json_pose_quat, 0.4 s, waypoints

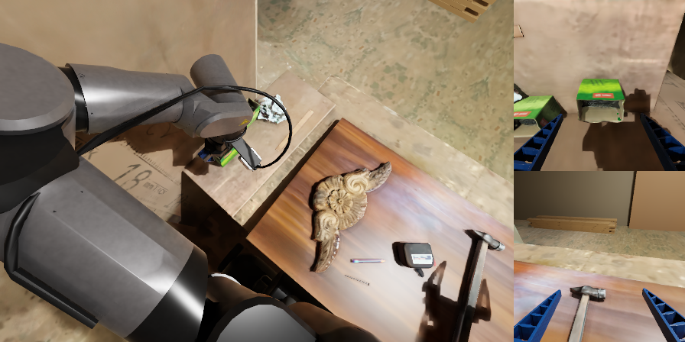R 432 -322 168, 92 24 -30, 25 -97 0, 101. L 230 494 124, 1 12 -99, -100 5 0, 100. Camera 86 258 726, 23 18 -96, 64 -77 0
{"right": {"position": [0.432, -0.322, 0.168], "rotation": [0.078, -0.798, -0.102, -0.588], "gripper": 0.101}, "left": {"position": [0.230, 0.494, 0.124], "rotation": [0.046, -0.689, 0.722, 0.042], "gripper": 0.100}}

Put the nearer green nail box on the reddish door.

{"left": {"position": [0.230, 0.505, 0.124], "rotation": [0.045, -0.690, 0.721, 0.042], "gripper": 0.101}}
